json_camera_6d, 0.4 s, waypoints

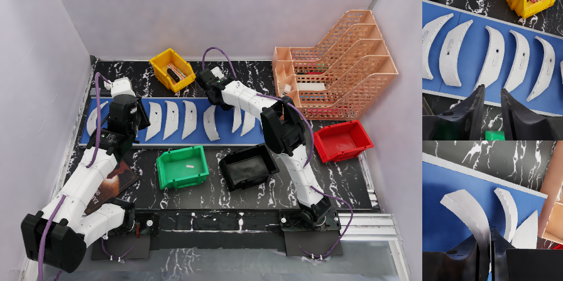R 98 -151 1080, 34 -18 92, 75 -54 -39, 4. L -230 -85 887, -9 -52 85, 97 -26 -5, 17. Camera 946, 1 -49 -87
{"right": {"position": [0.098, -0.151, 1.080], "rotation": [-0.565, -0.824, 0.045, 0.751, -0.536, -0.386], "gripper": 0.004}, "left": {"position": [-0.230, -0.085, 0.887], "rotation": [-0.244, -0.815, -0.525, 0.965, -0.256, -0.052], "gripper": 0.017}}

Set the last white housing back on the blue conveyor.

{"right": {"position": [0.097, -0.139, 1.093], "rotation": [-0.585, -0.809, 0.060, 0.734, -0.559, -0.386], "gripper": 0.000}, "left": {"position": [-0.230, -0.085, 0.887], "rotation": [-0.245, -0.815, -0.526, 0.965, -0.256, -0.053], "gripper": 0.017}}
